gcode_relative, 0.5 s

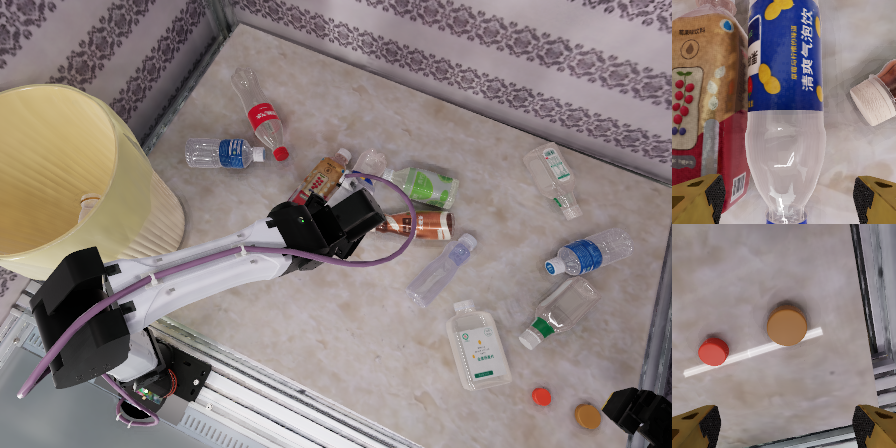R 240 -458 122, 0 0 -100, -33 -94 0, 67. L 372 102 89, 51 7 -86, -14 -98 -17, 64. Camera 161 6 773, 28 13 -95, 41 -91 0

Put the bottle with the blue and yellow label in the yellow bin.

T1 G91 G1 X0.7 Y-0.6 Z0.0 A0.0 B0.0 C0.0 S68.1
T2 G91 G1 X13.0 Y2.0 Z-15.4 A-0.6 B-0.3 C0.4 S63.1
